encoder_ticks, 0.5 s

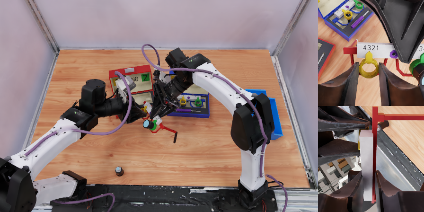R joints 35 113 103 -65 -51 26, 236 31 206, -32 72 -62, 13 -61 -78, 17. L joints -24 66 42 -5 38 3, 260 79 194, 39 -85 -36, -83 -49 25, 29. Camera -184 -10 942, 53 3 -85, 3 -100 -2
2443,3337,3215,1307,1464,2346,17,1769,2793,2529,1996,2477,2080,29

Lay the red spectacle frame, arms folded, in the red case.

2443,3337,3218,1305,1463,2346,39,1769,2793,2524,2001,2477,2080,18
